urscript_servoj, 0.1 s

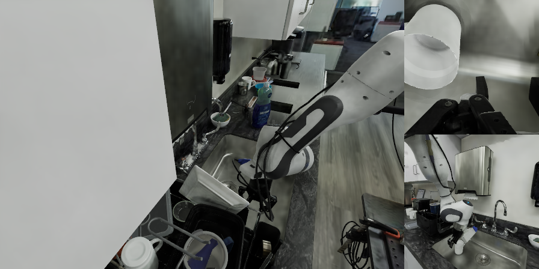R joints -22 43 17 -118 23 153 -132, 557 10 -17, -1 37 -93, -98 -17 -6, 42. Camera 500 473 667, 40 -70 -59, -87 -49 -2
servoj([-0.3788, 0.7486, 0.2935, -2.0527, 0.4046, 2.6703, -2.3035])
rq_move(132)

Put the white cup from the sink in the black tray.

servoj([-0.3546, 0.8337, 0.2725, -1.8968, 0.3713, 2.5882, -2.2929])
rq_move(134)
